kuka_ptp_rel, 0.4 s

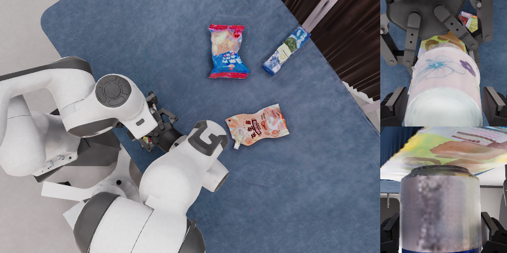R joints 37 23 -7 -147 102 110 -33, 265 125 78, -24 91 -34, -97 -25 1, 61. L joints -9 -37 -20 -173 -17 136 32, 265 127 175, 1 0 -100, -100 0 -1, 63. Camera 307 -93 1214, 5 10 -99, 81 -58 -1

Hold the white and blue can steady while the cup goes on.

R: GRIP(85.0)
L: PTP_REL {A1 0.16, A2 -2.37, A3 0.60, A4 0.80, A5 0.52, A6 -3.19, A7 0.10}
L: GRIP(84.9)
